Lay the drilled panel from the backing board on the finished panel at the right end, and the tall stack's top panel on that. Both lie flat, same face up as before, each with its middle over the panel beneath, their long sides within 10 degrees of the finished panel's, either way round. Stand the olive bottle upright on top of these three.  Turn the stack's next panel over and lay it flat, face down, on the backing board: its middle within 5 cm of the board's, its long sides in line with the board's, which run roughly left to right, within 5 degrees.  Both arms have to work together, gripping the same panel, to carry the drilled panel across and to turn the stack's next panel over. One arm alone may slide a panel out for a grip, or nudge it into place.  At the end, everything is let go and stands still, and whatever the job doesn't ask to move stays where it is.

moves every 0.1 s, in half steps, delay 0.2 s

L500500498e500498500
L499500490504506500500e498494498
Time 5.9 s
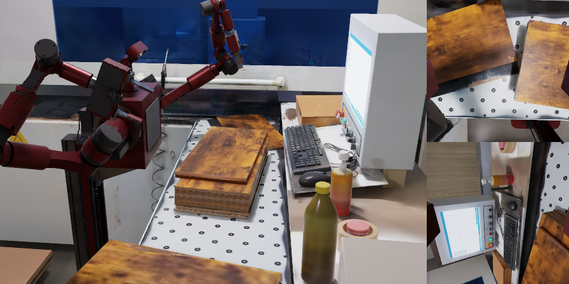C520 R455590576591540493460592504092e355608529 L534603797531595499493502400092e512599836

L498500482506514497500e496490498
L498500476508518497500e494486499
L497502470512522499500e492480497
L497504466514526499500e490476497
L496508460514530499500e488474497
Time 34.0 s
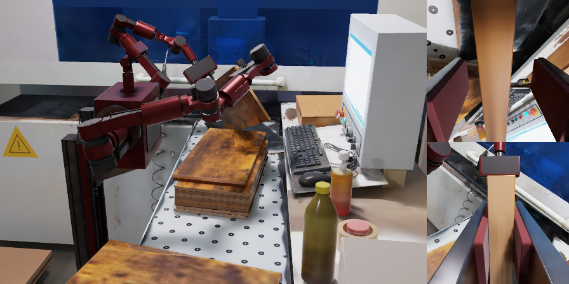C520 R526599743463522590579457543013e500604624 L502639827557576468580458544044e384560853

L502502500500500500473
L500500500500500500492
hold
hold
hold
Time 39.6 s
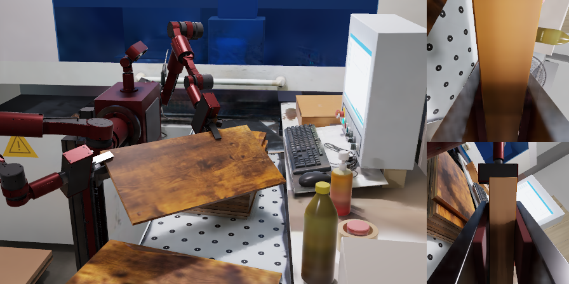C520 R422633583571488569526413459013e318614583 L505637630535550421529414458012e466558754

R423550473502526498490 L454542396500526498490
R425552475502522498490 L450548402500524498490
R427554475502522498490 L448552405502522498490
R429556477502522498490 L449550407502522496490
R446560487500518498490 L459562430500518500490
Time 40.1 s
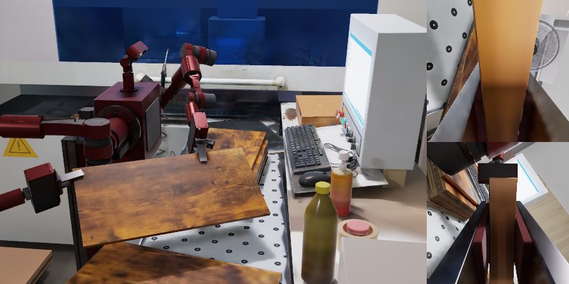C520 R401645575585486551513412454013e313624604 L493647603517549414516413454012e479580739

R465564495498512500490 L471574453498512502490
R478560502498508504490 L481574472498508502490
R487554507 L487570487500506504490
R492542505500502502490 L495552494
R496532504 L498540498
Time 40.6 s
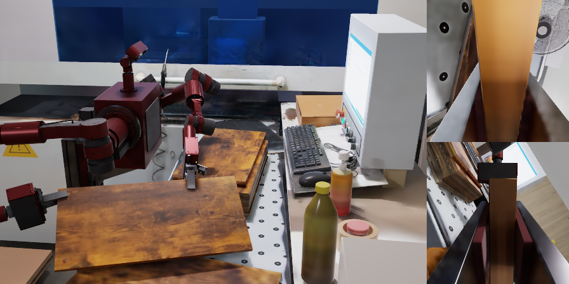C520 R391661573591488540509412453013e313635612 L485664589506549413511413452012e484603729

R498526502 L500526498
R500520502 L500520498
R500510502 L500512500
hold
hold
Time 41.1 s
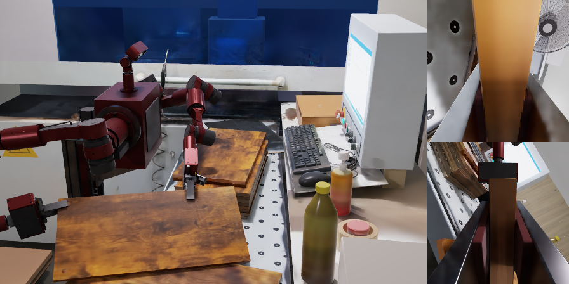C520 R390668573591488539508412454013e313640613 L485672588505548412510412453012e486610727

hold
R500500500500500500514
R500500500500500500512
hold
hold
hold
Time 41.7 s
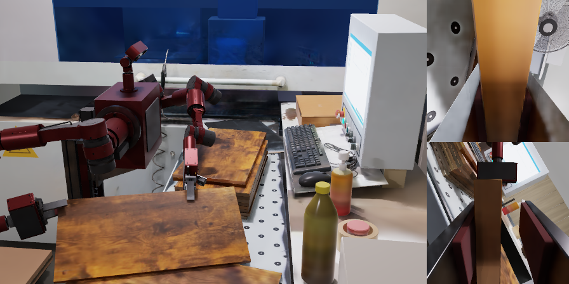C520 R390668573592488538507411454027e313641613 L485672588505548412509412453012e486611727

hold
R504504498502498500500
R508506495502496500500
R515508490502490498500
R521512488504486496500
R517512490502488498500
R511508493502492498500
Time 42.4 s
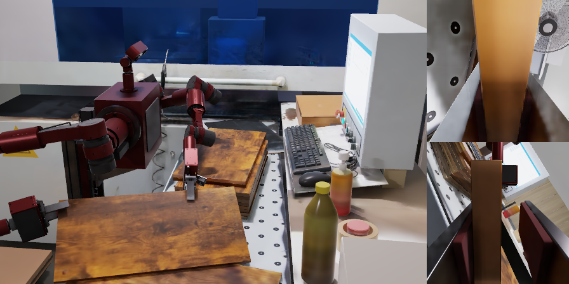C520 R392669572589486543508412454026e313643609 L485672588505548412509412453012e486611727

R506504495502496500483
R502500500500498500483
R500498500500500500494
hold
hold
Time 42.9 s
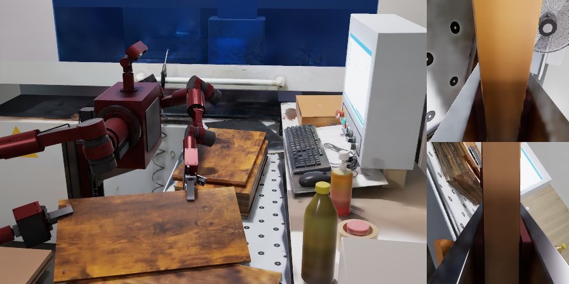C520 R394672571587485547510412453013e313646603 L485672588505548412510412453012e486611727

hold
R500500500500500500489
hold
hold
hold
hold
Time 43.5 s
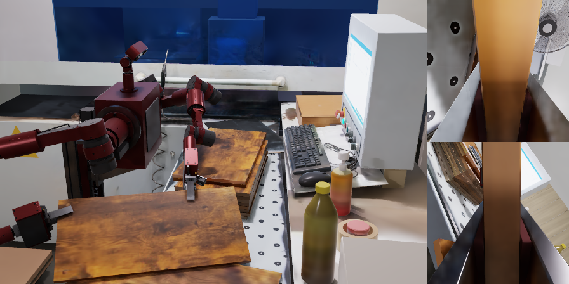C520 R394672570587485547510412453013e313646603 L485672588505548412510412453012e486611727

L500500500498500502514
hold
L500500500500500500494
L500500500500500500488
hold
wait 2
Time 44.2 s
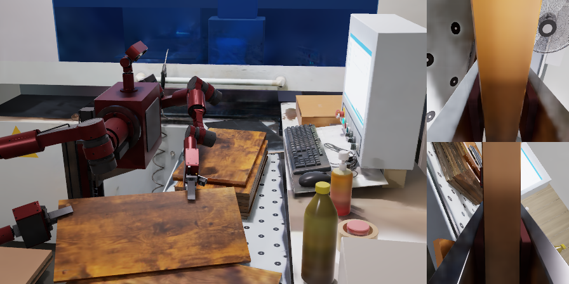C520 R394672570587485547510412453012e313646603 L485672588505548412511412453016e487611728

hold
L500500500500500500521
L500500500500500500521
hold
hold
hold
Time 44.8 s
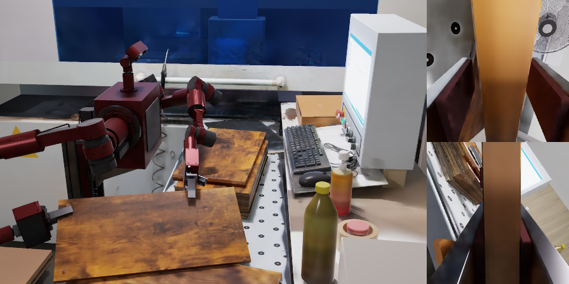C520 R394672570587485547510412453012e313646603 L485672588505548412511412453037e487611728

hold
L500500500500500500517
L500498500500500500517
R498506500494502499490 L501490510500500500507
R498514498488502497490 L502480520
R496522498482504496490 L505462536500500500507
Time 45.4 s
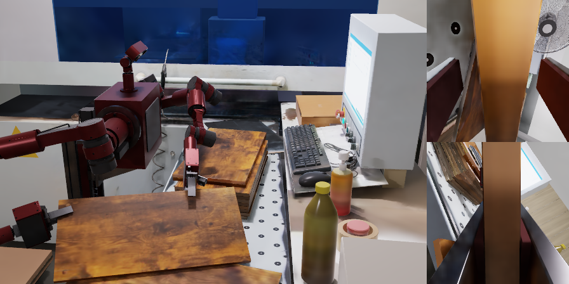C520 R394672571587485547510412454012e313647603 L485672588505548412511412453055e487610728

R496526498477506492490 L507452548500500500506
R496526496475506492490 L517440567500498500507
R496526496473506493490 L524436584500494502505
R500524500475508492490 L544446600501486506500
R502524502473512491490 L557460615501482512500
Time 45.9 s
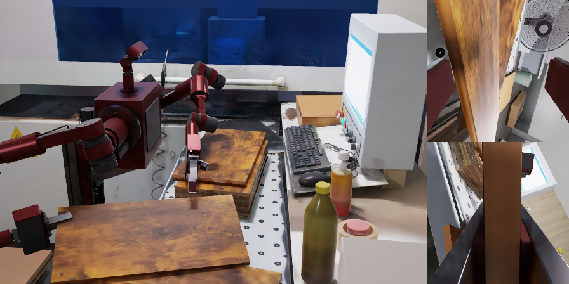C520 R393678571588490547507406466012e314652606 L487662602505548413512413452067e491595739

R506522501475516492490 L564468616501480514495
R511520505477516494490 L568468618503478512495
R515518507478518496490 L564474620503480514494
R517514508480520498490 L560478621504480516495
R521514508482522498490 L560482623504480516494
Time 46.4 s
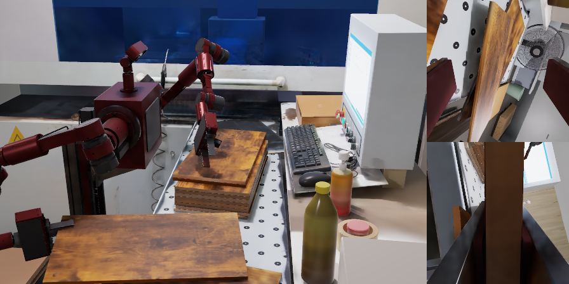C520 R395685571593495537502402482013e316658615 L501652632514552415529416454063e495575763

R523514508484522498490 L556484621504480516495
R526514503484522498490 L549490614504482518493
R530512503484522500490 L547494614504484518494
R536512500486522499490 L545498612506486518493
R540512498486522499490 L543500612506486518494
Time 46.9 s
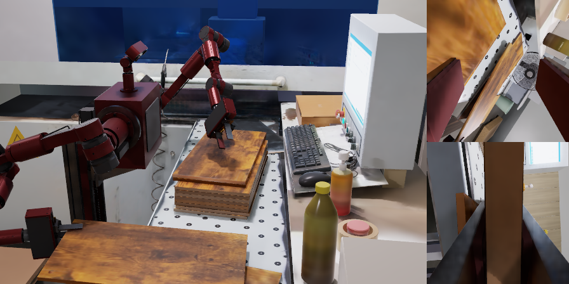C520 R401689573598499518501400491013e320660631 L516650664520557421550424458052e497567791

R540512496486522499490 L539506613506486520493
R540512496486522499490 L537508609506486522494
R532510497488518499490 L535510611504488522492
R524506498490512499490 L535512613504488520493
R512508499492506499490 L535514613506488522492
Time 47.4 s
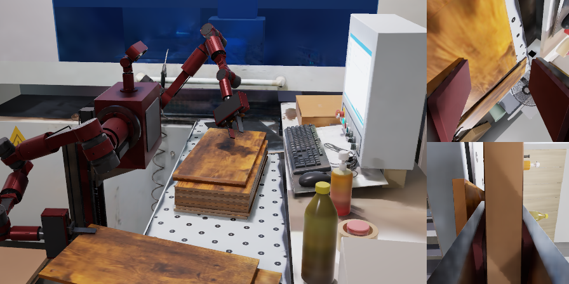C520 R411693572600500498500400497013e326663644 L526651694518566427568438461040e497568817

R502512500494502499490 L535514611506488522493
R500522502 L535512613506488522492
R500528500496500500490e497506490 L535512609506488520494
R500522500e495504488 L535512611506488520492
R500516500498498502490 L533512609506488522493
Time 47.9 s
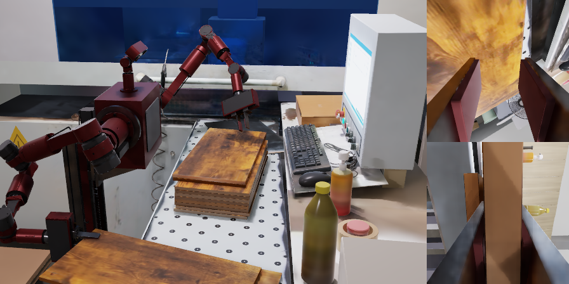C520 R413698571600500493500400499013e328666647 L535656725512573433583455466027e494572839

R500508500 L533512609506488522492
L533512609504488520493
L533514609504488520493
L535514613506488522494e490506523
L530512604506490520500e495504513
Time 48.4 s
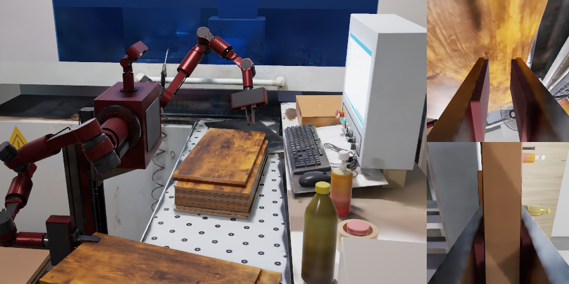C520 R413700571600500493500400500012e327667646 L545660755504578438593475474013e489576853

L529510596506490518500
L523510576504490516500
L516508559503492512500
L512506541503496508492
L506504523500498504492
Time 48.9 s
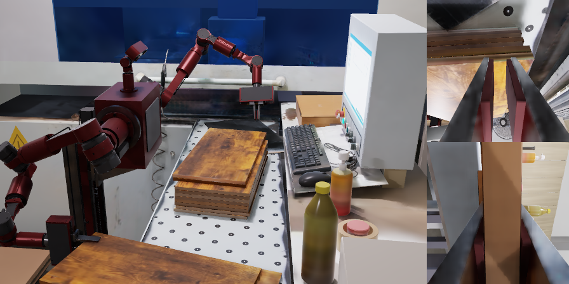C520 R413700571600500493500400500012e327667646 L552663780497581442598491482008e488579857

L503502510
hold
hold
hold
L498506496
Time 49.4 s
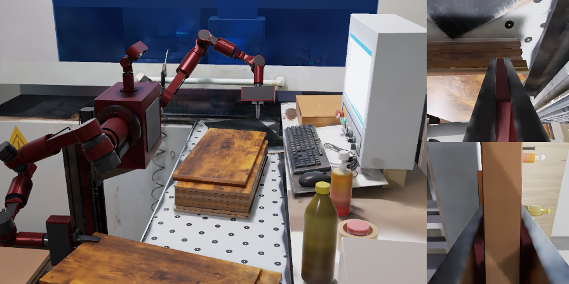C520 R413700571600500493500400500012e327667646 L554664784496582442599494484000e488580857

L499514492
L498532482
L497548474
L497566466
L496580458
L496576460
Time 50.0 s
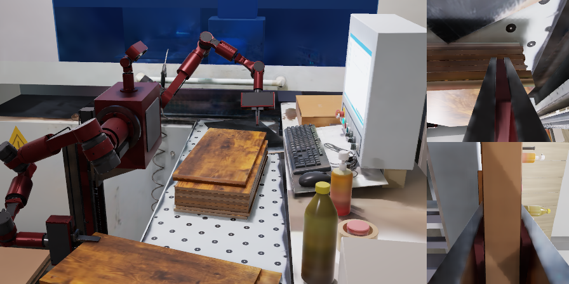C520 R413700571600500493500400500012e327667646 L553672780496582442599494484000e491583856

L494570462
L495556466e530518475
L497546472e524512476
L497542472
L495542472
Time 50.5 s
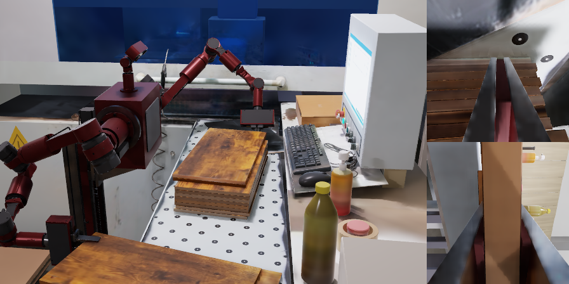C520 R413700571600500493500400500012e327667646 L553689770496581442599494484000e500590852

L495540474
L497536474
L498528484
L499520492
L500514498
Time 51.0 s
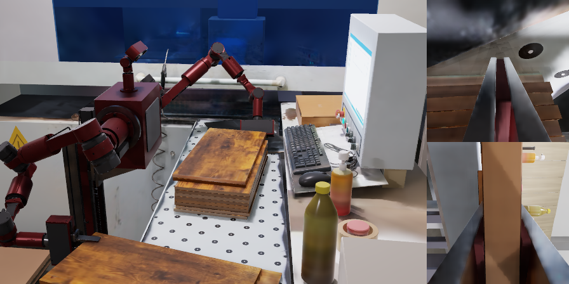C520 R413700571600500493500400500012e327667646 L552700764496582442599494484000e505594848

L500512500
L498506504
L497500510
L497500514
L493500515
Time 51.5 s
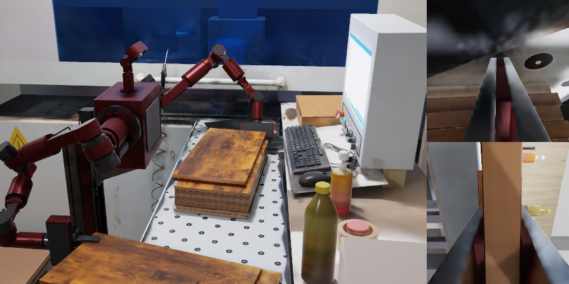C520 R413700571600500493500400500012e327667646 L552703763495581442599494484000e506596848

L490500521
L489500527
L489498529
L487498529
L487500529
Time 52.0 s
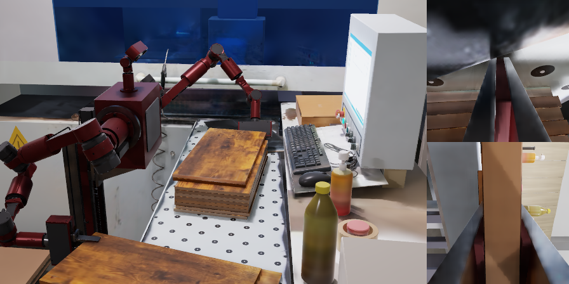C520 R413700571600500493500400500012e327667646 L550702769496581442599494484000e503596852

L487500529
L490500523
L492500519
L495494509
L500486500
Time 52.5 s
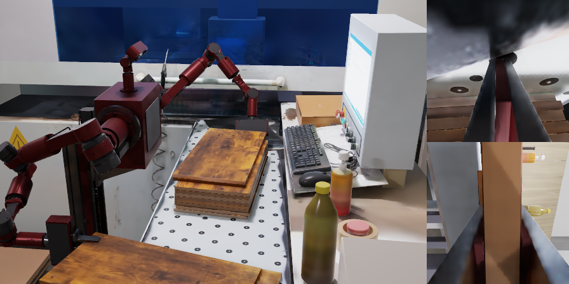C520 R413700571600500493500400500012e327667646 L546702775496581442599494484000e499595857

L502472500502500500514
L500460502500500500507
L498454518500500500512
L495452535500500500514
L496454537500500500518
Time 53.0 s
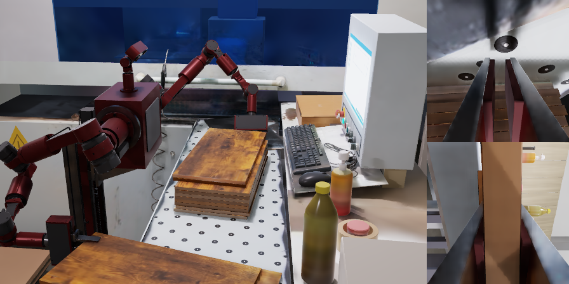C520 R413700571600500493500400500012e327667646 L546696777495582443598494484012e496592858

L497458532500500500514
L498472522500500498508
L499484512
L501492506e496490498
L500496502
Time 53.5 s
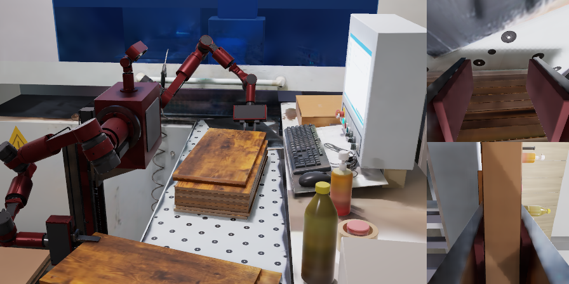C520 R413700571600500493500400500012e327667646 L545687785496582443598494483039e489587863

hold
hold
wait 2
L498496496502502502500e502498496
L489488489504504504500e501494494
L478480484509508505500e501490490
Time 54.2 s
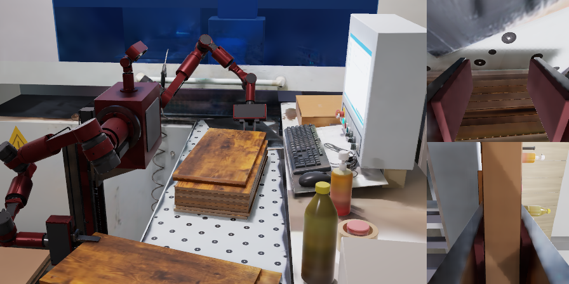C520 R413700571600500493500400500012e327667646 L544686785495582443598494484040e489586862

L468472481513512505500e503488486
L464468479518514504500e502484482
L464464485524512504500e504484478
L467462491530512501500e504484478
L472462501534510499500e506484475
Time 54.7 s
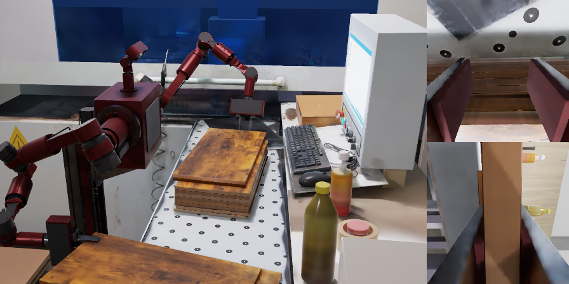C520 R413700571600500493500400500012e327667646 L537679781487588454597501475040e489583859

L482460506533506493500e504484476
L493460511533502489500e502484478
L501462514533498487500e504486478
L507462513529496485500e504490480
L509466509523496484500e503492486
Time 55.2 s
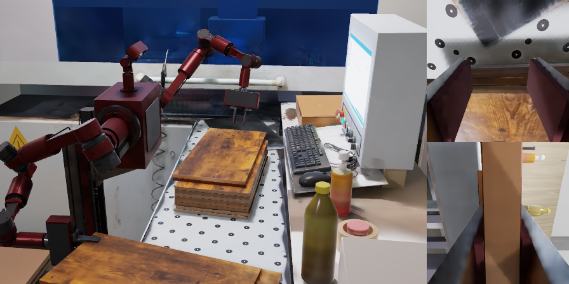C520 R413700571600500493500400500012e327667646 L531668782489598484596506473040e490579853

L509474507517496486500e501494490
L506484503507496493500e499496494
L502494502e500498498
hold
hold
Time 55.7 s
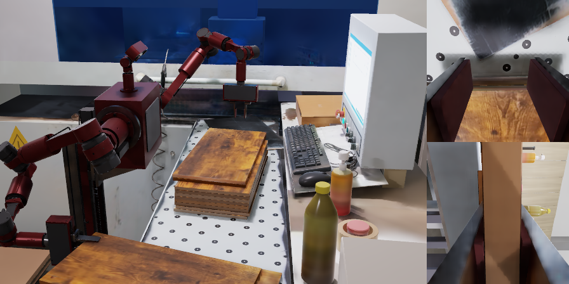C520 R413700571600500493500400500012e327667646 L533661784500600499597500477040e491577850

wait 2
R500500500500500500514 L500508498500500500507
L499516494502500500507
R498500500500500498510 L497532486500500500522
R496500500 L496544482500500500520
R478500502500500500507 L496548480500500500524
R462500502500500500506 L494548480500502500520
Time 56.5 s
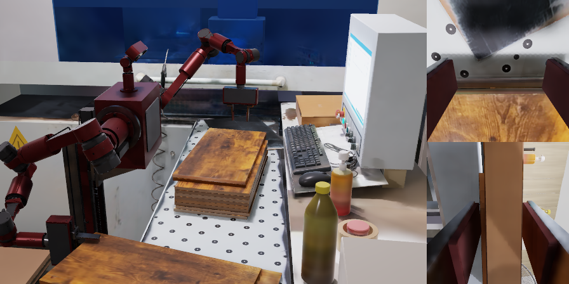C520 R413700571600500494500400500030e327666646 L533666782500600499597500477065e492578848

R444498501500500500510 L493534475500502500509
R432496503500500502509 L493518469
R451478495499492508509 L488508461
R477462486497482512507 L486502459
R493438475496472518508 L485500451500498500500
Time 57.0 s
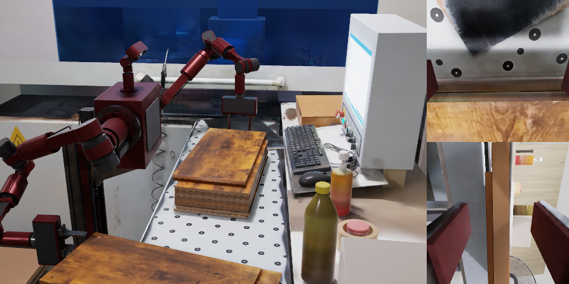C520 R401699572600501496501400500047e325662643 L532675775501600500597499477091e497579843

R507422467494464525507 L482500443
R517414468495458529509 L483500445
R519410472495458529507 L483500447
R533414485499454528506 L486502457
R546418498505452526505e502384353 L491502469500498500500
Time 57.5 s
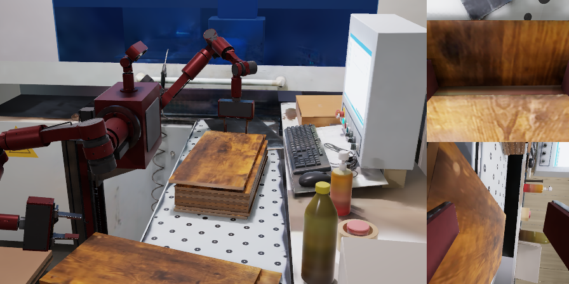C520 R401680565594522524521403507063e315642620 L527675762500600500598500478092e500576832

R558424518510454523500 L491500467
R570430535516456521500 L486500459
R579434549520454518500 L489500465
R584438556522454518500 L494500477
R580446555520458516500 L497494494
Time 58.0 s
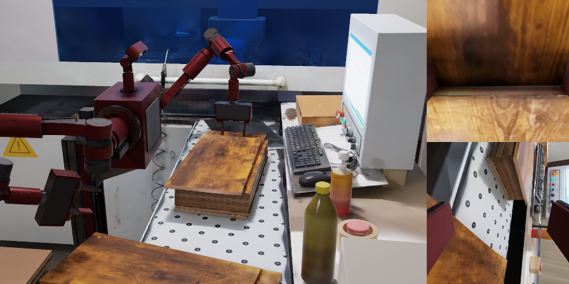C520 R416659569569536563538408512068e318615582 L524675752500600500598500479092e501573823

R577450553519460514500 L498488504
R586462556521458508500 L502472516
R595474563522454504500 L503460526
R592506561521458492500 L496442520
R592536561520460482500e662576368 L489424515
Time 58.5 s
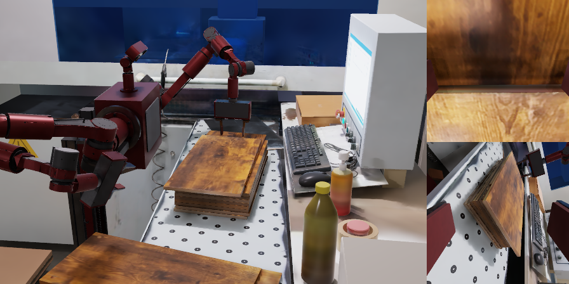C520 R439646583534528590545411511068e343606543 L523671752500600500598500479092e500572823

R579560553518468474500e655574398 L487416507
R569574544515476466500 L484416502
R560580538513482469494 L486430499
R554580537513484471494 L488444499
R543566530510486477500 L492464501
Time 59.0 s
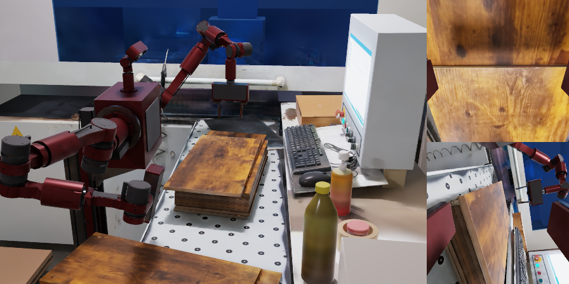C520 R460659597509509599520402507067e382620515 L520651755500600500598500479092e492565827

R537552525508488481500 L496478500
R524532516507492485500 L498490500
R513522511503496494500
R506510503
hold
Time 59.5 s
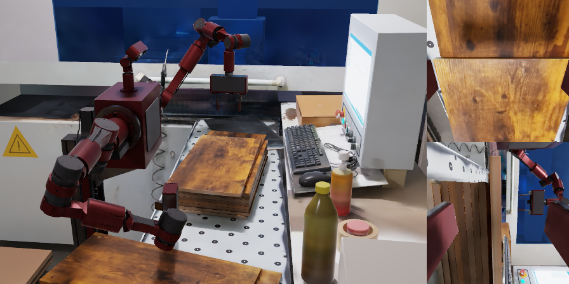C520 R470674603500501600500400501065e408629509 L519644755500600499598500480092e489563828

hold
hold
R501498508502500500494
R500500516502500500494
R499502532500500500491
R499500548500500500492
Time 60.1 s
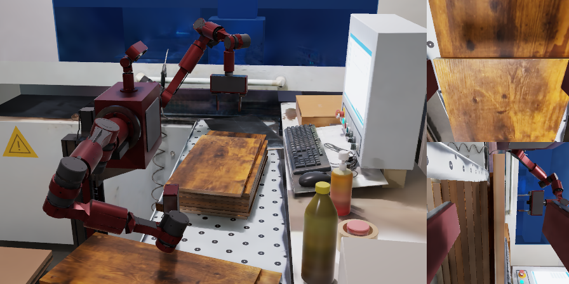C520 R471674604500500600500400500061e410630509 L519644755500600499598500479092e489563828

R499500554500500500490
R499500556500500500491
R499502554500500500490
R497502553500500500491
R498500536500500500494
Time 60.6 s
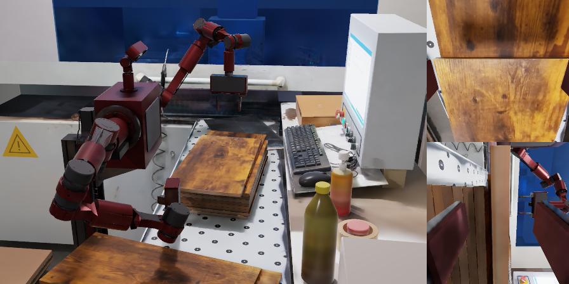C520 R471675618500500600500400500045e414632509 L519644755500600499598500479092e489563828

R500500522
R501500510500500500476
R500500502500498500476
R500500500500500500492
hold
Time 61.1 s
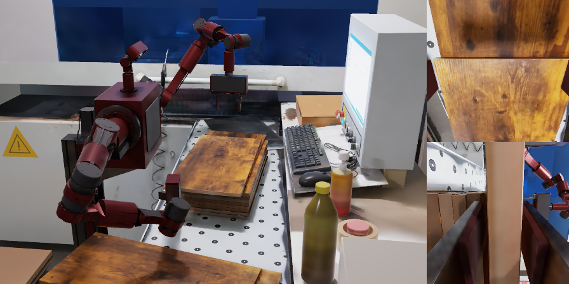C520 R470675625500500600500400500021e417634510 L519644755500600499598500479092e489563828

hold
hold
R500500500500500500484
R500500500500500500484
R500500500500500500489
R500500500500500500489
